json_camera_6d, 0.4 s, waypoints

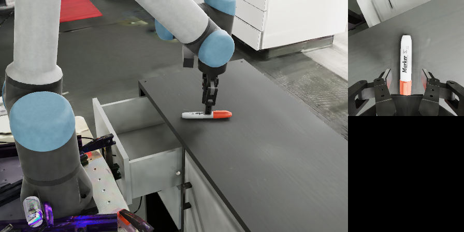R 90 -33 1179, -7 83 55, -1 -56 83, 49. Camera 1023, 0 -83 -56
{"arm": {"position": [0.090, -0.033, 1.179], "rotation": [-0.997, -0.052, -0.048, -0.011, -0.556, 0.831], "gripper": 0.049}}

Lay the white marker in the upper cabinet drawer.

{"arm": {"position": [0.089, -0.022, 1.186], "rotation": [-0.997, -0.054, -0.049, -0.011, -0.556, 0.831], "gripper": 0.049}}
